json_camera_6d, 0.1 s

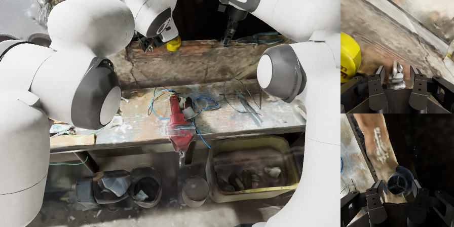R 247 -334 953, -13 52 85, 25 -81 53, 52. L -83 -285 922, -23 28 93, -78 52 -35, 45. Camera 799, 0 -55 -84
{"right": {"position": [0.247, -0.334, 0.953], "rotation": [-0.960, -0.280, 0.023, 0.249, -0.810, 0.531], "gripper": 0.052}, "left": {"position": [-0.083, -0.285, 0.922], "rotation": [0.577, 0.811, -0.099, -0.784, 0.516, -0.346], "gripper": 0.045}}

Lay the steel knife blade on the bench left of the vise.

{"right": {"position": [0.247, -0.334, 0.953], "rotation": [-0.960, -0.280, 0.023, 0.249, -0.810, 0.531], "gripper": 0.052}, "left": {"position": [-0.086, -0.293, 0.921], "rotation": [0.572, 0.816, -0.081, -0.784, 0.516, -0.345], "gripper": 0.045}}
